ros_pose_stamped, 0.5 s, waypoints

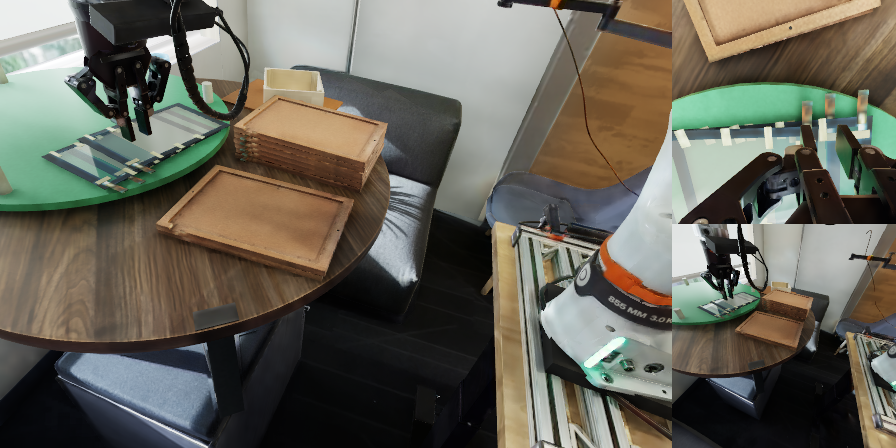R 717 109 110, 0 0 -100, 20 98 0, 23. Camera 295 485 391, 21 -74 -65, -93 -36 12
pose: {position: {x: 0.7175, y: 0.1091, z: 0.1097}, orientation: {x: -0.100, y: -0.995, z: 0.000, w: 0.001}}
gripper: {position: 0.0228}

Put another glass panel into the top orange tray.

pose: {position: {x: 0.7171, y: 0.1047, z: 0.0717}, orientation: {x: -0.100, y: -0.995, z: 0.000, w: 0.000}}
gripper: {position: 0.0230}
